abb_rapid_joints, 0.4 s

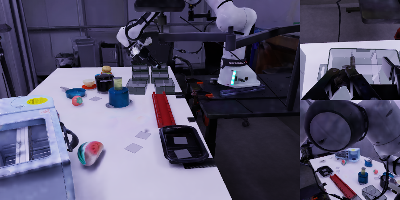R joints -53 52 27 -90 -36 85 -8, 362 -326 99, -76 7 -64, 6 100 3, 49. Camera 500 1313 534, -4 -92 -38, -100 5 0
MoveAbsJ [-53.2,51.5,27.2,-89.8,-36.5,85.4,-8.0], vmax, fine, tool0;
g_MoveTo 49.2;

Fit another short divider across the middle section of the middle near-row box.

MoveAbsJ [-52.8,52.5,27.0,-89.1,-37.0,85.5,-7.8], vmax, fine, tool0;
g_MoveTo 35.0;
